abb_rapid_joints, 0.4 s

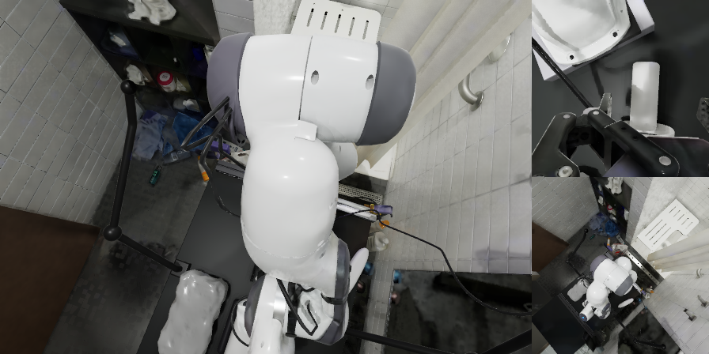R joints -144 -12 -30 -162 -2 128 38, -250 -48 553, 42 -1 -91, -45 -87 -20, 82. Camera -220 14 1390, 29 9 -95, 31 -95 0
MoveAbsJ [-144.2,-12.0,-29.5,-161.6,-2.2,127.7,38.2], vmax, fine, tool0;
g_MoveTo 82.5;

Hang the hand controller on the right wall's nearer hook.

MoveAbsJ [-142.6,-6.8,-27.9,-169.1,-1.3,143.9,39.6], vmax, fine, tool0;
g_MoveTo 66.9;
